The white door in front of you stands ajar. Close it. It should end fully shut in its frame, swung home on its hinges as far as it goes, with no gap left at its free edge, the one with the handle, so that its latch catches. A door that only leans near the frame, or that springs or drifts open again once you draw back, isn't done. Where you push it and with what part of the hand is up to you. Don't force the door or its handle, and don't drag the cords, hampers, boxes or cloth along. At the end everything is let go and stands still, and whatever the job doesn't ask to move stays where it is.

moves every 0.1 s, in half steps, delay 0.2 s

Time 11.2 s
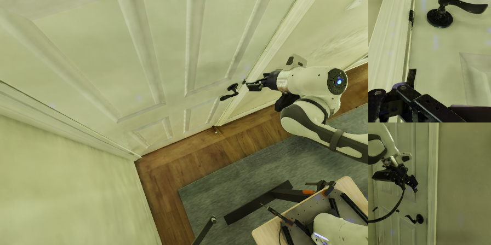C572 R580684357472582549413500450089e656601229

done
